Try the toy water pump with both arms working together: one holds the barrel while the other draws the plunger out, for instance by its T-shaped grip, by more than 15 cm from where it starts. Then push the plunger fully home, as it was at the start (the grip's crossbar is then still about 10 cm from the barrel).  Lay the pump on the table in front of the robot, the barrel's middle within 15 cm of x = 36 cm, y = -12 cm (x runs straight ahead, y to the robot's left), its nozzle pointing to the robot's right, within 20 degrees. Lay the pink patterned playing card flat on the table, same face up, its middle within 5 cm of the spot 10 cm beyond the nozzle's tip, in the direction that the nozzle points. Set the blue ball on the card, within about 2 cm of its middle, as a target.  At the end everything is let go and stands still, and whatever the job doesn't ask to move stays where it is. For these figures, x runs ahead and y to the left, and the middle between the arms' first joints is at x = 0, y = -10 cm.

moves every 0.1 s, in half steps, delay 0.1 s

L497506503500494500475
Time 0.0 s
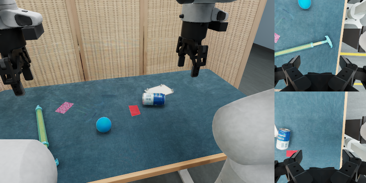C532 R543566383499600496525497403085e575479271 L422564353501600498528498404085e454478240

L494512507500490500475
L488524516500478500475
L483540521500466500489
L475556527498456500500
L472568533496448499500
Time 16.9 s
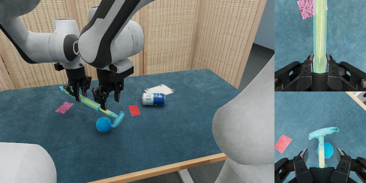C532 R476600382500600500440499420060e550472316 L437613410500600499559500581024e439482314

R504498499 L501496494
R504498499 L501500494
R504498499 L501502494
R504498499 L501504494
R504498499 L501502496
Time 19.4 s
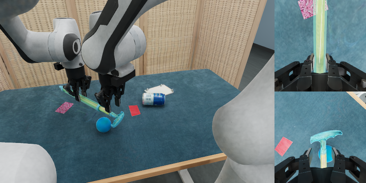C532 R478603381502600500440501420042e550473317 L437612410500600500559500581024e440481314

R481540504
R483534504
R483532504
R485532505
R485534505
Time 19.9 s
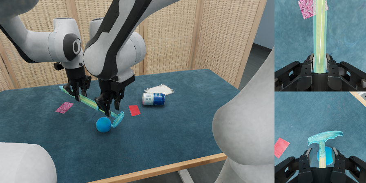C532 R477607381502600500441501420042e549474321 L437612410500600500559500581024e440481314

R487534505
R487530505
R487526505
R486522507
R486518507
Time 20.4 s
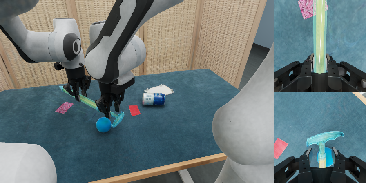C532 R477610381502600500441501420042e548474324 L437612410500600500559500581024e440481314

R487516505
R489512504
R489504502500500500460
R489498502500500500460
R491494502500500500460
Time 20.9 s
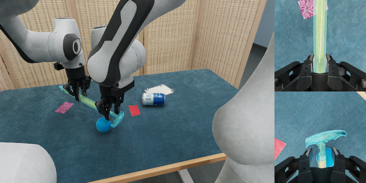C532 R476613381500600499440500420035e548475327 L437612410500600500559500581024e440481314

R496494501500500500473
R498496500500500500484
R498496500500500500484
R498496500500500500484
R498496500
R498496500
R498496500
R498496500
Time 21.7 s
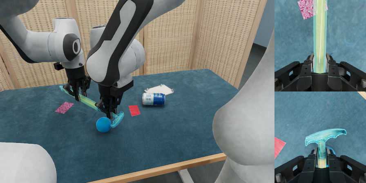C532 R476612381500600499440500420016e547475327 L437612410500600500560500580024e440481314

R498496500
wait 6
R510498492 L498502502
R520498486 L495502505
R540498470 L487502511
R559498456 L480502518
R581498442 L467500528
R597500434 L456500539
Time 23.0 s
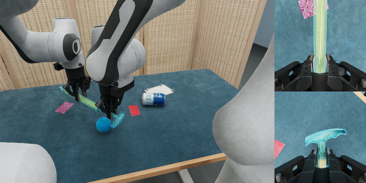C532 R477612379499600498439498421016e548474324 L436612409500600499560501580024e439481314

R606500431505498497490 L449500546
R603502433505498495490 L446500549
R590504446505498495490 L453502545
R580504454505498497490 L458502540
R572506461 L465502535
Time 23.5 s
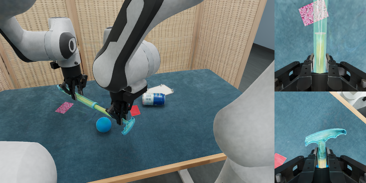C532 R488611370500600498439498421016e552472311 L431612413501600499560500580024e438483316

R567508466 L469500530
R562508471 L471500528
R557508474 L472500526
R550508476 L472500524
R550508478 L472500524
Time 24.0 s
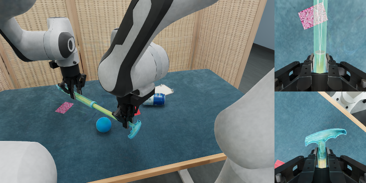C532 R493611366500600499439499421016e554471304 L430612415501600499560500580024e437484317

R550508478 L472500524
R550508478 L472500524
R550508478 L474500523
R545508481 L474500523
R542508485 L477498521
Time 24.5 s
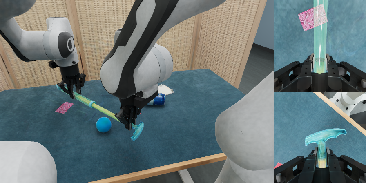C532 R495611365500600499439499421016e556471301 L429612415501600499560500580024e437484318

R538508486 L477498519
R536508487 L477498519
R536510487 L478500518
R536510487 L480500516
R533510489 L487500513
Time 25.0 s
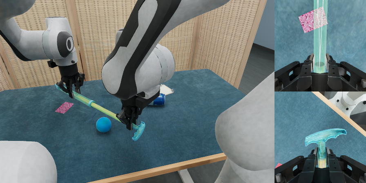C532 R497611364499600499439499421016e556471300 L427612417501600499560500580024e436485318

R527508490 L494500507
R516504493
R507502495 L502496498
L501494494
L501494494
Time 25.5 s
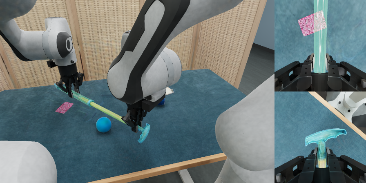C532 R501611363500600501440501420016e558471297 L425613419501600500559500581024e436486320

R496502501 L501494494
R496502501 L501496494
R496502501 L501496494
R496502501 L501496494
R496502501 L501496494
R496502501 L503496495
R496502501 L503496495
R496502501 L503496495
R496502501 L503496495
R496502501 L503498495
R496502501 L503500495
R496502501 L503502497
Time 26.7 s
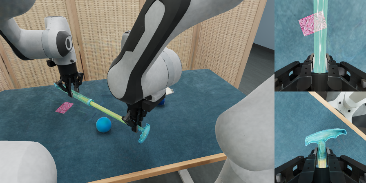C532 R501612363500600500440501420016e558471297 L425612418501600500559500581024e436485320

R496502501 L503502497
R496502501 L503502497
R495500503 L503502497
R495500503
R495498503
R497498505
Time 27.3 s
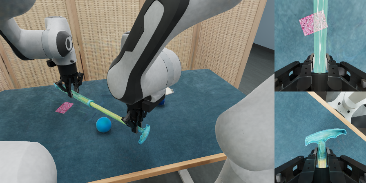C532 R501612362501600500440500420016e557471297 L425612418500600499559501581024e436485319

R497498503
R499498504
R499498504
R499498504
hold
R489498512 L504502499
R477498521 L510502494
R452498539 L521502486
R431500550 L531502478
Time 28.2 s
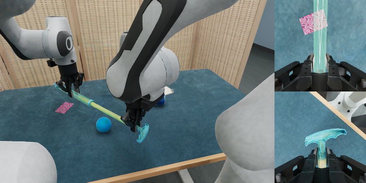C532 R499612364500600500440500420016e556471300 L426612417500600499559501581024e436485319

R440500540 L527504479
R431502542 L535504473
R429502544 L538504469
R441500534 L532502474
R441500534 L530502474
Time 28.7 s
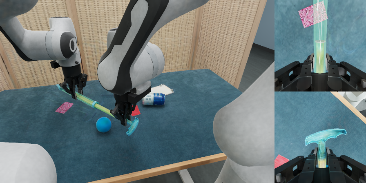C532 R489612372501600500441500419016e552472311 L432612414500600499559501581024e438483316

R446498531 L528502477
R451498528 L523502481
R461498520 L518502485
R465498517 L515502489
R470498514 L514500491
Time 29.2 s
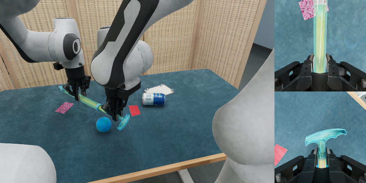C532 R481612378500600499441500419016e549473321 L436612410500600499558501581024e440482314

R477496511 L512500494
R479496510 L509500496
R479496510 L507500497
R482496508
R482498508
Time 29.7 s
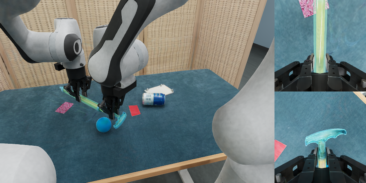C532 R478612380500600499441499419016e548474325 L437612409500600499558501581024e440481313

R479498510
R482498508
R484496507
R485496505
R485494503
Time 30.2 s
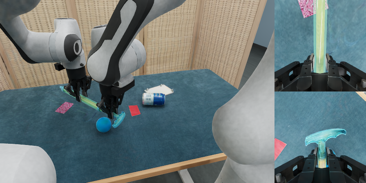C532 R477612381501600499441499419016e548475327 L438612409500600500559500581024e440481313

R485494503
R485494503
R485494503
R485494503
R485494503
R485494503504502501526
R485494503504502501526
R485494503504502501526
R487496501502502500518
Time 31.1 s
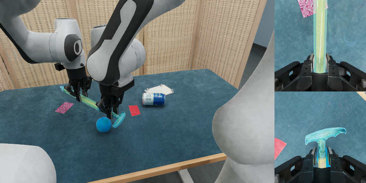C532 R476612382501600499441500419030e548475327 L438612409500600500559500581024e440481313

R495500495502502500506 L492498500
R500502490 L487498501
R504502491 L487498501
R504502493 L489498502
R507502495 L494498501
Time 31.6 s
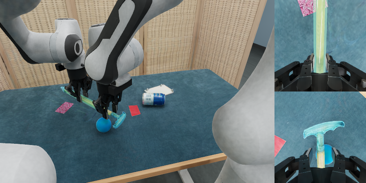C532 R474612382500600499440500420042e547475328 L438612409500600500559500581024e440481313

R507502497
R507500497
R506500499
R506482501
R504466501
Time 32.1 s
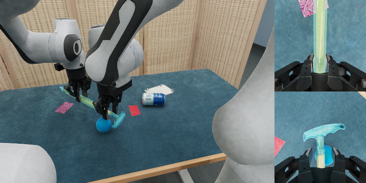C532 R474612381500600499440500420042e547475327 L438612409500600500559500581024e440481313

R508436502
R512408501
R515400499
R538410502 L504500501502502500490
R563430504 L507500497502506500490
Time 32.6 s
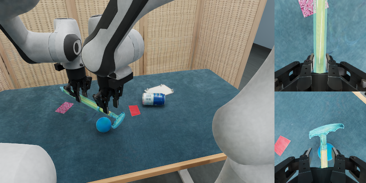C532 R476604383501600501439501421042e549473320 L438612409500600500559500580024e440481313

R587450505 L509500496502510500490
R577470503 L510502494502508500490
R584480502 L515502489502514500490
R588486501 L518502482502518500490
R598488503 L522502474502524500490
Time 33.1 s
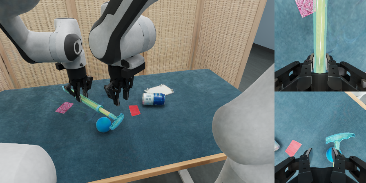C532 R487597385501600501439502421042e554471309 L439612409500600500564500577024e440481313

R582486502 L520502476502520500490
R584486502 L520502474502522500490
R585484503 L523502472502526500490
R596484503 L525502471504530501490
R578484501 L520502474504524501490
